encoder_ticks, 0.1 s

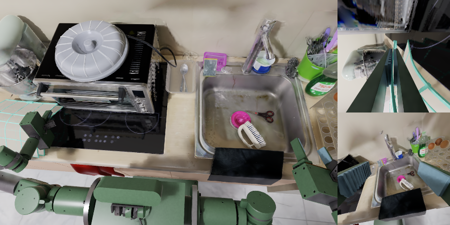R joints 142 30 -52 -119 124 91 64, 188 -477 336, 93 -1 -37, -13 -94 -32, 86. L joints -7 10 -38 -150 115 -99 -160, 349 503 105, 88 21 -42, -42 -6 -91, 3. Camera 29 -117 891, 41 7 -91, 7 -100 -5
3668,2389,1452,689,3455,3084,2776,86,1964,2163,1619,344,3362,920,225,3

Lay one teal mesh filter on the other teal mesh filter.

3668,2389,1452,689,3455,3084,2776,86,2026,2182,1593,344,3398,918,221,0
